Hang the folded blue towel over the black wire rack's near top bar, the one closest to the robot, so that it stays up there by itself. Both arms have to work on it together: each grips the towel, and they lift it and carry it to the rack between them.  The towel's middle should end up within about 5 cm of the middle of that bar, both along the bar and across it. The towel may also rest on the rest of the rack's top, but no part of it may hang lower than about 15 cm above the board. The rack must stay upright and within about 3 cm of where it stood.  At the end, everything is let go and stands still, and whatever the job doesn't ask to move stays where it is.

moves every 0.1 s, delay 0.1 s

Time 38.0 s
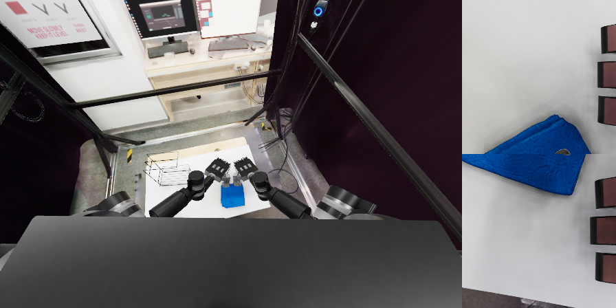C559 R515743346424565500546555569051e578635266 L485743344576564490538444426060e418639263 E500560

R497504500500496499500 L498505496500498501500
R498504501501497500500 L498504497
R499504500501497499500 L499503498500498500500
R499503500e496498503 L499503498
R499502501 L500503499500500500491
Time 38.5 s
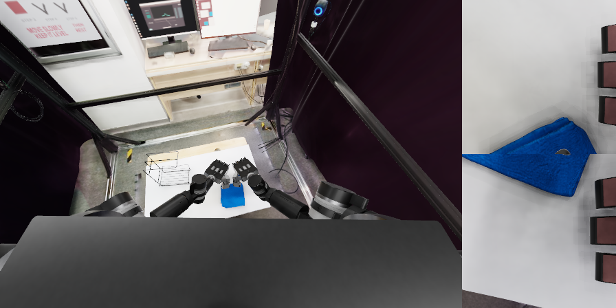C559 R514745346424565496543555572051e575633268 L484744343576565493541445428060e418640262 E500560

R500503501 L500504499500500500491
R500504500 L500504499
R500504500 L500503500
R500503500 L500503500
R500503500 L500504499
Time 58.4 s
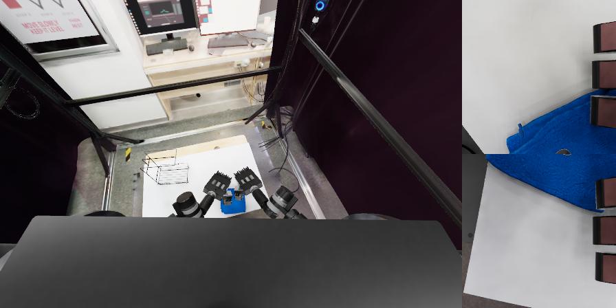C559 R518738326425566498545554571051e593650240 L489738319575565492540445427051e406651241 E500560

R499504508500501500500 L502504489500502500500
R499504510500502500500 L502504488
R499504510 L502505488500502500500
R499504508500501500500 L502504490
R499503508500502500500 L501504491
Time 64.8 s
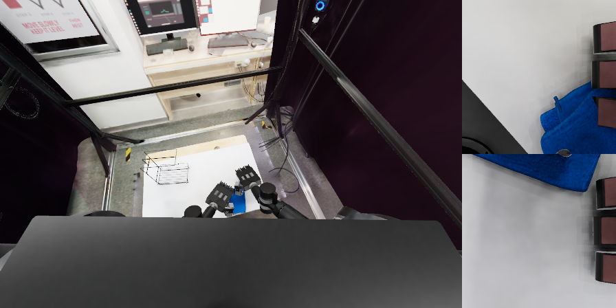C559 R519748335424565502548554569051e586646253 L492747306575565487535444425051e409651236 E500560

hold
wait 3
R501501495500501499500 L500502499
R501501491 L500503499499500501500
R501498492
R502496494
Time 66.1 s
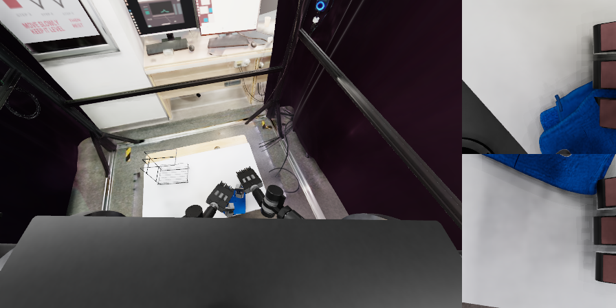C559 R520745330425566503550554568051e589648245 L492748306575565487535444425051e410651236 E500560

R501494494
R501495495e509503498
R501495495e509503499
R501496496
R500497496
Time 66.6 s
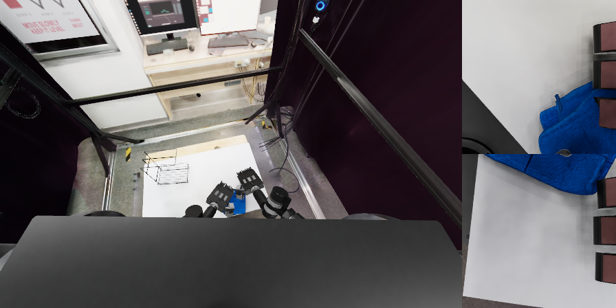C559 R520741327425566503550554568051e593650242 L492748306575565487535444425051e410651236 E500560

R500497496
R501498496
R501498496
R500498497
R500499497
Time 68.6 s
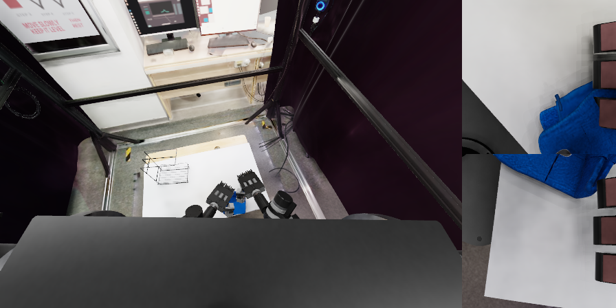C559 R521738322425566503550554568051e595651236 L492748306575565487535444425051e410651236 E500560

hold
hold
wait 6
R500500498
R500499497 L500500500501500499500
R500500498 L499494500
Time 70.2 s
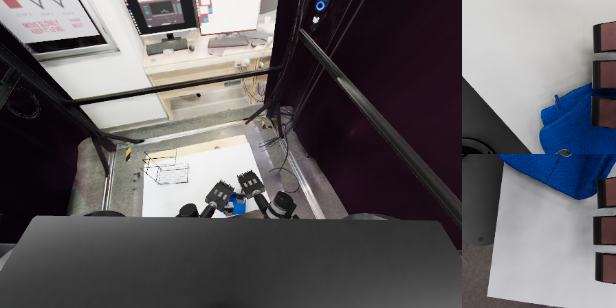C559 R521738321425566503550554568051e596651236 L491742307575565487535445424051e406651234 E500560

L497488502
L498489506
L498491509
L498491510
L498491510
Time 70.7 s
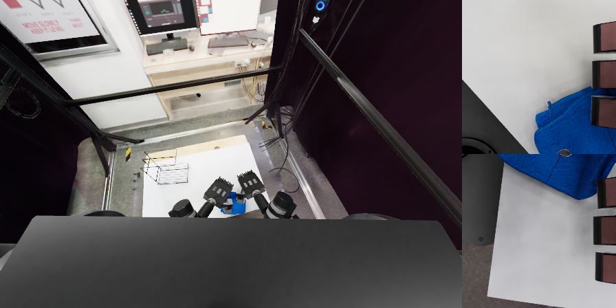C559 R521738321425566503550554568051e596651236 L490736310575565487535444425051e403652235 E500560

L498495507
L499498508
L499498512
L499498514
L499499514
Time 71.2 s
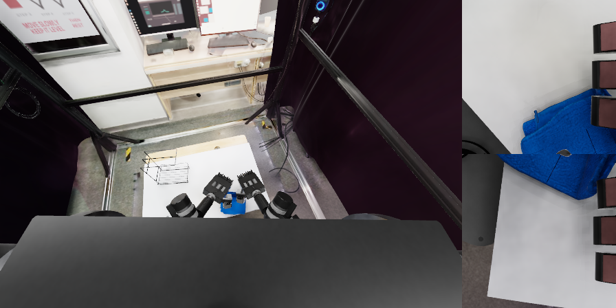C559 R521738321425566503550554568051e596651236 L489733315575565487535444425051e401652240 E500560

L499498514
L500499509
L500500509500502500500
L499500512500503500500
L498500514500503500500
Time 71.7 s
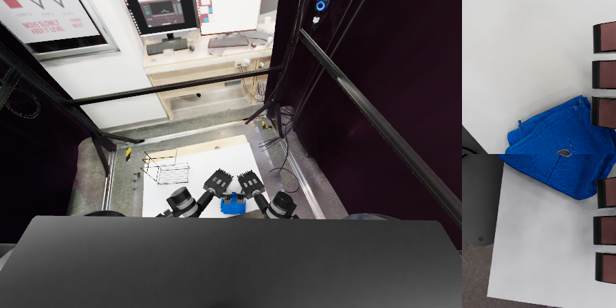C559 R521738321425566503550554568051e596651236 L489733321575565486533444424051e400652246 E500560

L498500514500503500500
L499500515500503500500
L499500511
L499502511
L500505512
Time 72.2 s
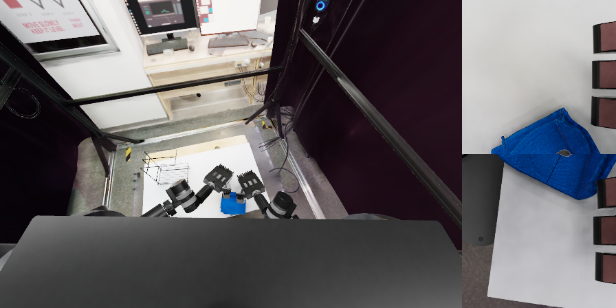C559 R521738321425566503550554568051e596651236 L489733328574565482530444423051e398651255 E500560

L500505513
L500506513
L501504509
L500507505
L500512503
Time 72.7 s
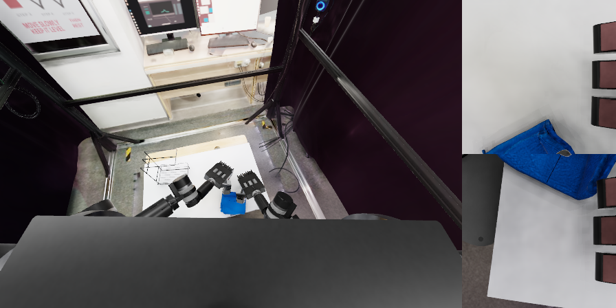C559 R521738321425566503550554568051e596651236 L489736334574565482530444423051e401650260 E500560

L500513503
L499513503
L500508502
L500508500
L500510499
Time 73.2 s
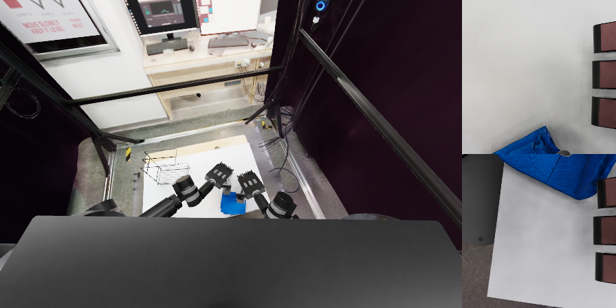C559 R521738321425566503550554568051e596651236 L489741335574565482530444422051e405649260 E500560

L500511498
L500510499
L500507499
L500506497
L500505495
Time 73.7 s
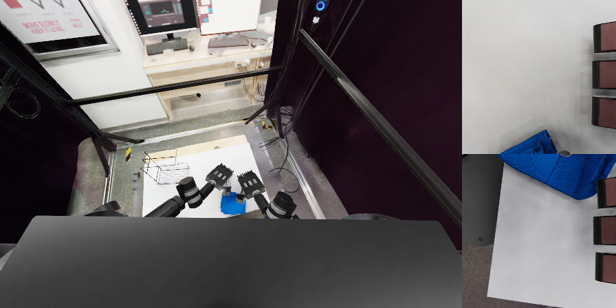C559 R521738321425566503550554568051e596651236 L489746335574565482530444422051e410648259 E500560

L499505495
L499504495
L500504495
L500503497
L500501497
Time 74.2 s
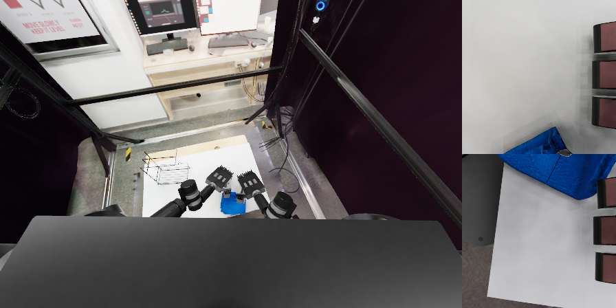C559 R521738321425566503550554568051e596651236 L489748333574565482530444423051e412648256 E500560

L500501497
L500501497
L500501496
Re503501504 L499501496
Re503501504 L499501497
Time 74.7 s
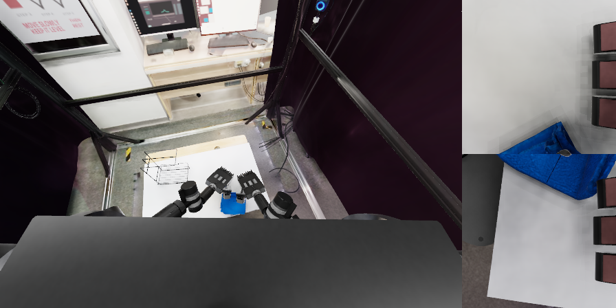C559 R521738321425566503550554568051e596651236 L489748331574565482530444422051e412648255 E500560

L500501498
L500501498
L500500498
L500500498
L499501497
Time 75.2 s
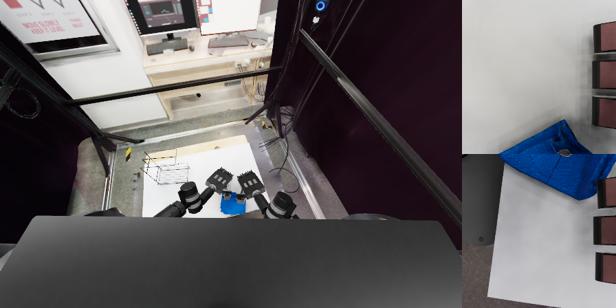C559 R521738321425566503550554568051e597651237 L489748330574565482530444422051e411649254 E500560

L499501497
L500501498
L500500498
L500500497
L499501497
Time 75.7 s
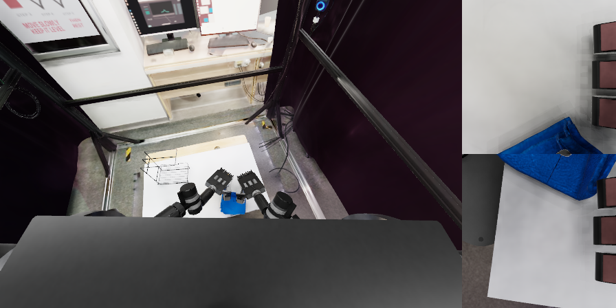C559 R521738321425566503550554568051e597651237 L489748329574565482530444422051e411649253 E500560

hold
hold
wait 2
R500497500499499500500
R500494501 L500500500500501500500
R500495508500503501500
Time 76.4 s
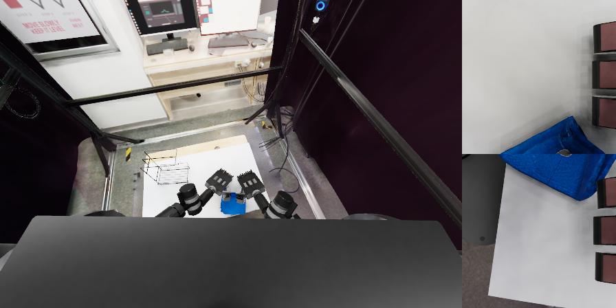C559 R521737321425566502549554568051e598651237 L489748328574565482530444422051e411649252 E500560

R499497512500506501500
R498498511500506500500
R498502510
R498506511
R499506512
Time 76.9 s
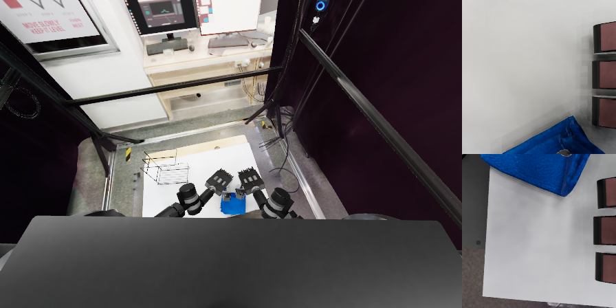C559 R520737327425565507554555564051e593650240 L489748328574565482529444422051e410649252 E500560

R499509507
R499511502
R499511501
R500510501 L501501500
R500509501
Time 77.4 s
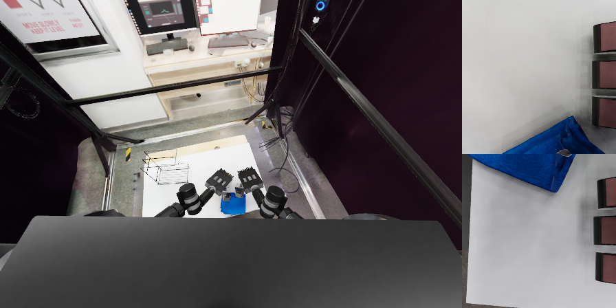C559 R520742329424565507554555564051e591649244 L489748328574565481529444422051e410649252 E500560

R499508501
R499504501
R500504499e502501505
R500506498e502501505
R500505498
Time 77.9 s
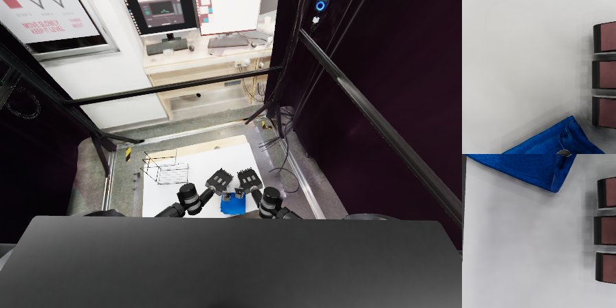C559 R520745329424565507554555564051e590649247 L489748328574565481529444422051e410649252 E500560

R499505497
R500505498
R500504498
R500503498 L501500500
R500502499
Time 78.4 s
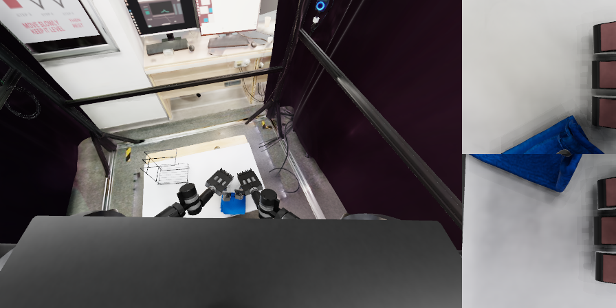C559 R520747328424565507554555564051e589648247 L489748328574565481529444422051e410649252 E500560

R500502498
R500501497
R500501497
R500501498
R500501498
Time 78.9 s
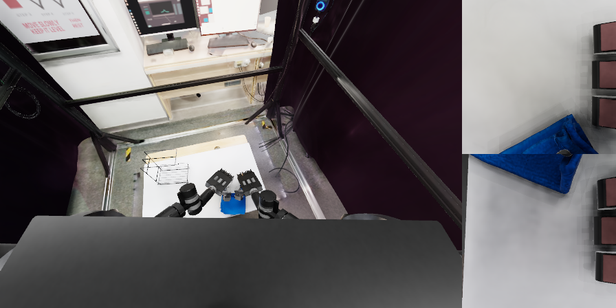C559 R519748327425565507554555564051e589648247 L489748328574565481529444422051e411649252 E500560

R500501497
R500501497 L501500500
Re504501503
R500501498e504501503
R500500499
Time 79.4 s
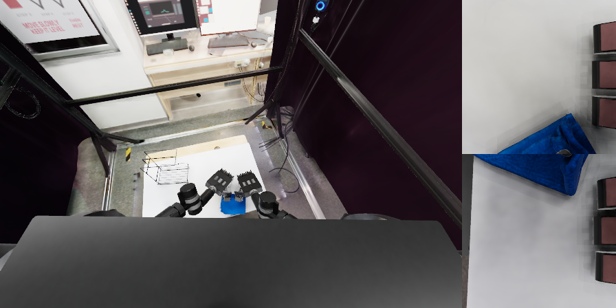C559 R519748326425565507554555564051e590649247 L489748328574565481529444422051e411649252 E500560

R500500498 Le497500504
R500501497 Le497500504
R500501498
R500500498
hold
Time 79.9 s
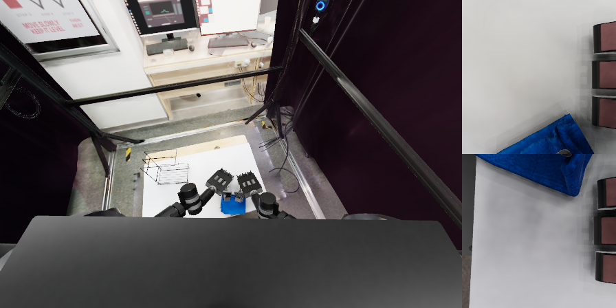C559 R519748325425565507554555564051e590649246 L489748328574565481529444422051e410649253 E500560

hold
hold
hold
R500500502 L501501502
R500500504 L501501504
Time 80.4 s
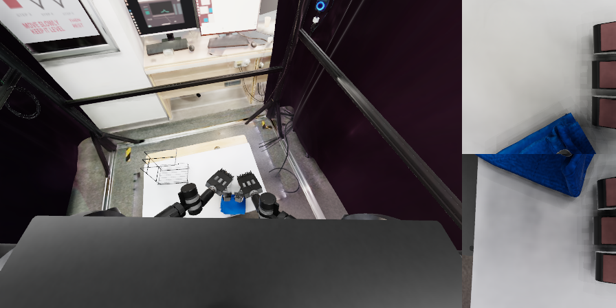C559 R519748325425565507554555564051e590649246 L490748328574565481529444422051e410649253 E500560

R500501505 L500500504
R500501504 L500500504
R500500503501499499493 L500501503500500501493
R500500503500499499493 L501501503500500501493
R500501503 L501500503
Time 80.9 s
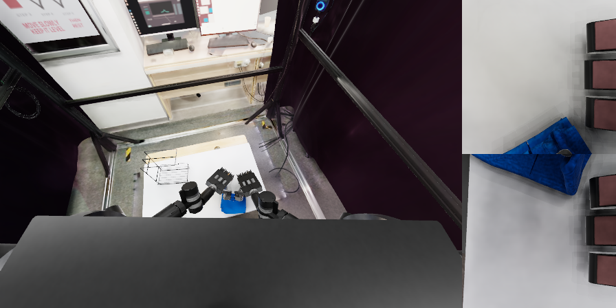C559 R520748327425566507554554565043e590649248 L490749330573565481530444422043e411649255 E500560

R499501503 L500500503
R499500503 L500501503
R500500502 L501501502
R500500502 L501500502
R500501502500500500494 L500500502500500500494
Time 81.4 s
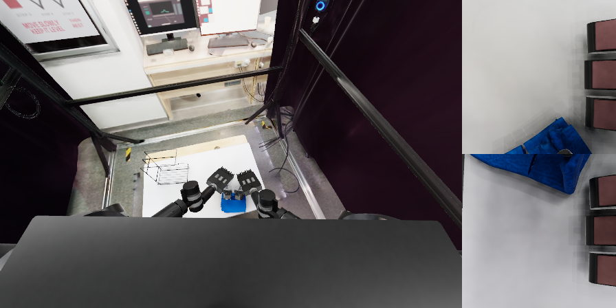C559 R519748328425566507554554565044e589648249 L490749331573565481530445422044e412648256 E500560

R500501502500500500494 L500501502500500500494
R500501502 L500501503
R500501503 L501500503
R499500503 L501500502
R499500502 L500501502
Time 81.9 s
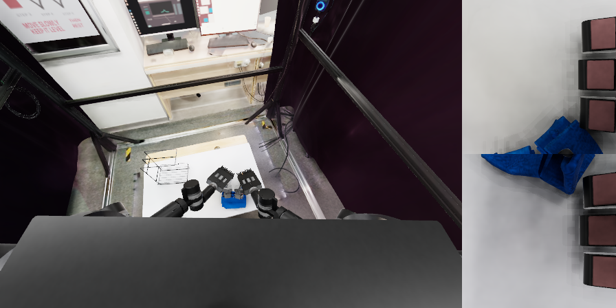C559 R520749329425566507554554565037e588648250 L490749333573565481530445422037e413648258 E500560

R500501502 L500501502
hold
hold
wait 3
R500500502501501501500 L500500502
R500500504 L500500504500499499500
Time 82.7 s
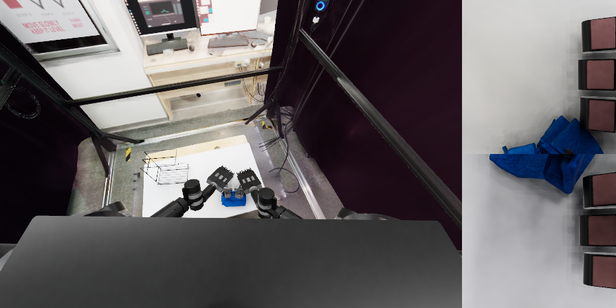C559 R519749330425565507554554564037e588648251 L490749333573565481530445422037e414647258 E500560

R500501504 L501500504
R499500504 L501501503
R500500503 L500500502
R500501502500500500494 L500500502500501500495
R500501503500500500494 L500501502499500500495
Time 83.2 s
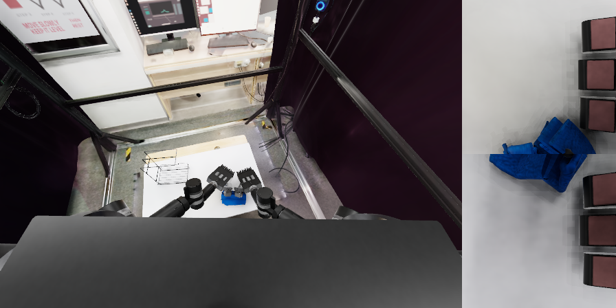C559 R519749332425565508554554565034e587647253 L490749335574565482530444422034e415647259 E500560

R500501503 L500501503
R500501502 L501501502
R500500502 L500501502
R500500502 L500501502
R500501502 L501500502
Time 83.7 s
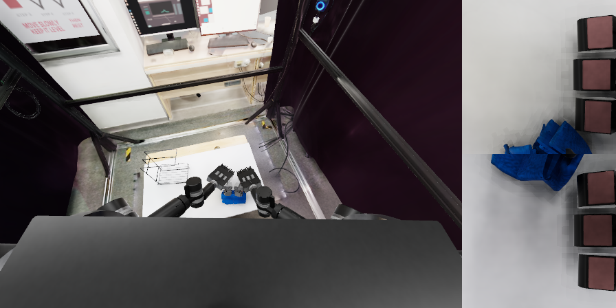C559 R519749333425565508554554565031e587647254 L490749336574565481530444423032e416646261 E500560

R499502502500500500495 L501501501501500500495
R499502502500500500495 L500502501500500500495
R500502502 L500502502
R500502501 L501502501
R500502501 L500502501
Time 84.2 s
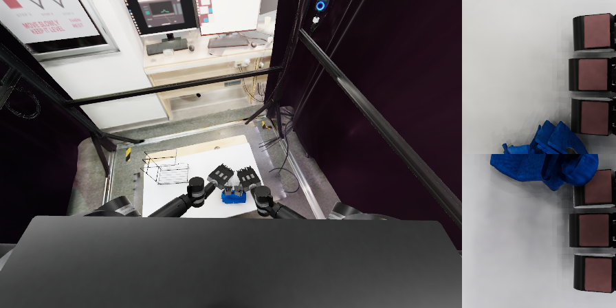C559 R519750334424565508554554565025e585646255 L491750337574564481530443423026e417645262 E500560

R500502501 L500502502
R500502501 L500502501
Re495499498
Re496499497
hold
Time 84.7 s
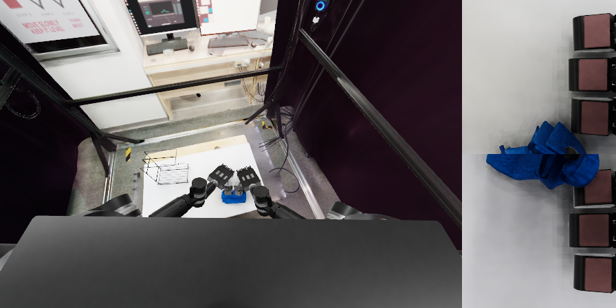C559 R519750335425565508554554565025e584645256 L491751337574565481530444423026e418645263 E500560

hold
hold
R500500502 L500499502
R500499504 L500499504501500500500
R501499505 L500499503
R501500503 L499500502
